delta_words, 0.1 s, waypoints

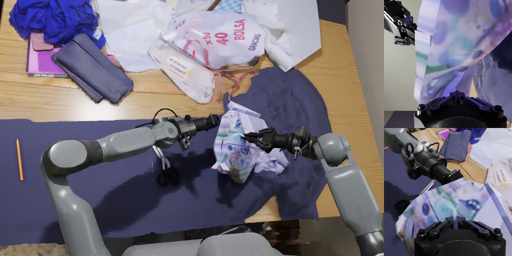R 464 979 321, -60 74 28, 43 0 90, 10. L 444 1029 411, 95 3 31, -3 100 -1, 0. Camera 1222, 25 92 31, 96 -26 0

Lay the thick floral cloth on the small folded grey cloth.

R up 10 tipaway 0 close 10 L left 40 near 10 tipaway 0
